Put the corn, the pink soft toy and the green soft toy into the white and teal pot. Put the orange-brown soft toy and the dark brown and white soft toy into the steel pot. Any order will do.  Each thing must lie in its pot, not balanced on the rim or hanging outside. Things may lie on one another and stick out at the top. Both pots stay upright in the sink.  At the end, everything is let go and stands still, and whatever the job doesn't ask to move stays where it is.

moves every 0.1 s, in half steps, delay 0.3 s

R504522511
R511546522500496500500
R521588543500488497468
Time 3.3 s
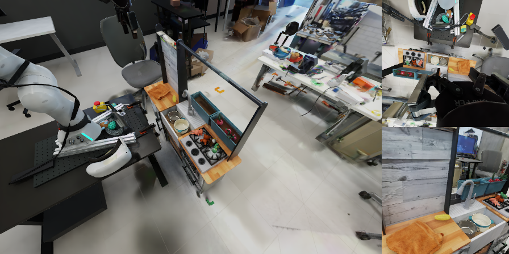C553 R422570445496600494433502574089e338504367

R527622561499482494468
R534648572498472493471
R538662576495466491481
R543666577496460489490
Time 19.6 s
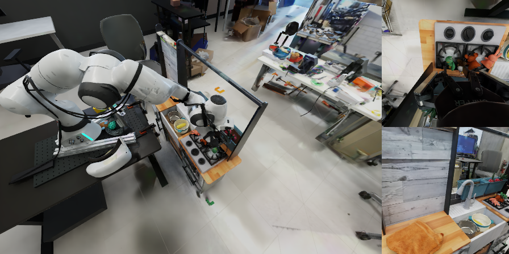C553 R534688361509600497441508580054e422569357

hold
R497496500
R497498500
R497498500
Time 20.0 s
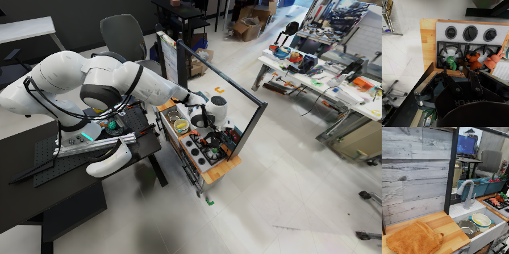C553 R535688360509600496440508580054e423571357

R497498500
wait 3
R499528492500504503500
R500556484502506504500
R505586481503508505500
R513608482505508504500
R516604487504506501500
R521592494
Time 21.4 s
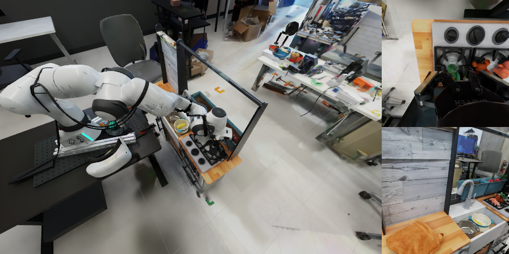C553 R533706357504600497443505582054e424587357

R515510507
R511504506
R508502506501498498460
R506502505501498498460
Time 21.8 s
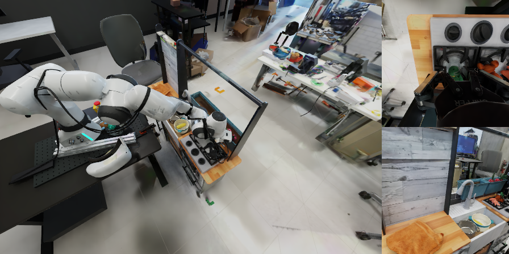C553 R534710357505600497444505583054e424593358

R503504503500498500460
R500504500500498500460
R500502497500500500468
R500502497500500500477
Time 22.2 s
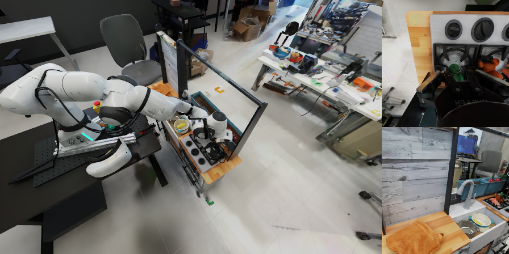C553 R536710358506600498443505582036e423595359

R500500497500500500477
R498500499500500500477
hold
R497476500
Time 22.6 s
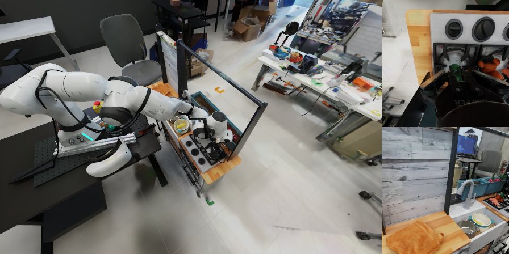C553 R536710358506600498443505582023e423596359

R496452502
R480410515
R463376529
R425378562
R387392589502506504490
R353430612502506504490
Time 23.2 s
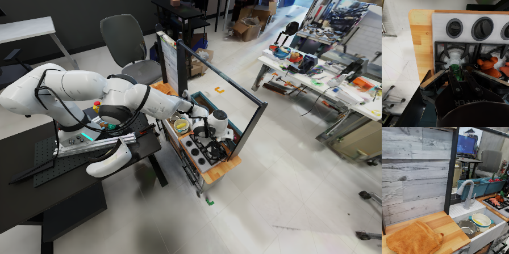C553 R537706359507600498442506581023e424591360

R327462627502506507490
R313482631502506507490
R317486626501506506490
R326480618
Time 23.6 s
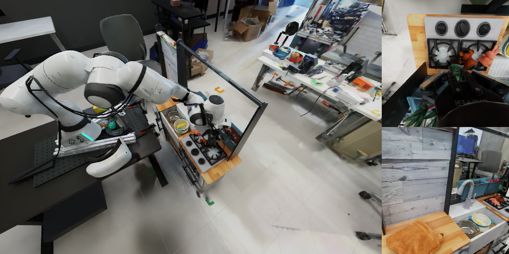C553 R530692371508600499443505582023e423570361

R335472615500504500490
R340472614
R343472614500504497490
R348492611500504497490
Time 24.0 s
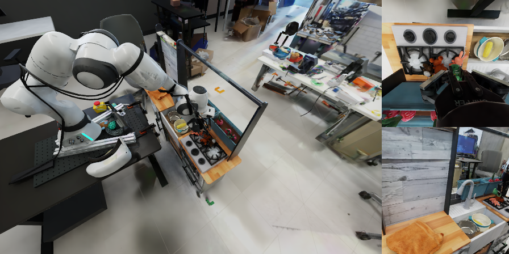C553 R506694395504600502444501583023e418554370

R355512609
R379552589500504497490
R400584573
R435594544
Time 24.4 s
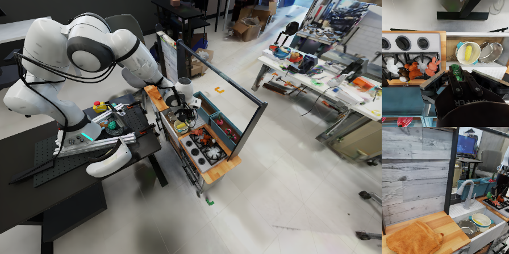C553 R490695412503600503446500584023e414548378

R464598525
R484568510
R498538506
R504512508
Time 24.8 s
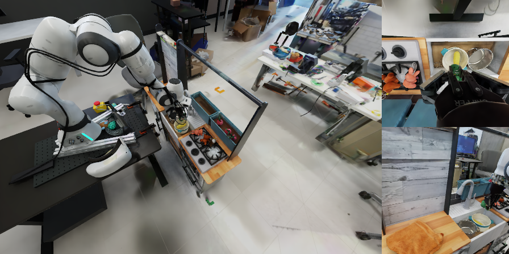C553 R476706423503600502447500585023e414550388

R501496511
R497492513
R493494512
R490496509
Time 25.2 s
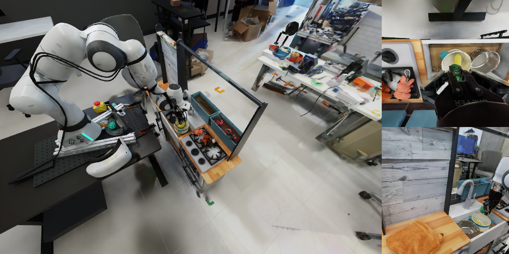C553 R475713423503600501447501585023e416556390

R488496508
R488496505
R489496504
R494494501
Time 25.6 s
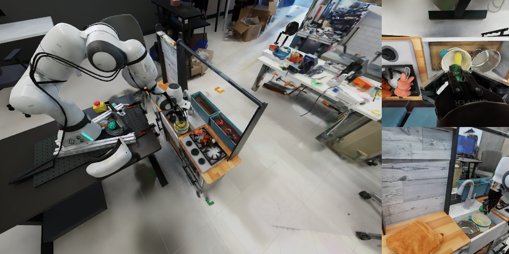C553 R476713424505600502447501585023e416556390

R496494499
R500494497
R500494497
R500494497
